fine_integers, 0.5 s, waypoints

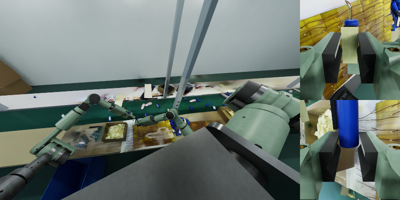R 479 -63 140, 44 61 -66, -21 -65 -73, 18. L 537 -43 181, -22 -63 -75, -44 -62 65, 16. Base. Head -24 45. Camera 101 -23 811, 65 -28 -71, -40 -92 0
47877,-6320,13985,-22814,4768,-4306,1847,53724,-4271,18133,23247,-6593,-583,1573,0,0,0,-4166,7843

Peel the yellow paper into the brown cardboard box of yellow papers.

52907,-7720,9613,-23837,5965,-4185,0,54368,455,20168,23762,-6101,-264,1361,0,0,-11,-4163,7841
